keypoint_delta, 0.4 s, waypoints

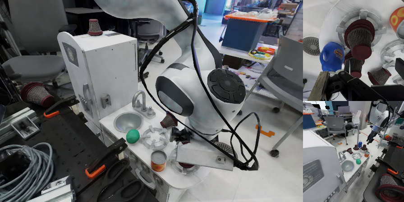R 147 446 354, 4 93 37, -99 -1 14, 78. Camera 595, 2 59 81, 100 -3 0

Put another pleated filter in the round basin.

R510522507510500494502501504
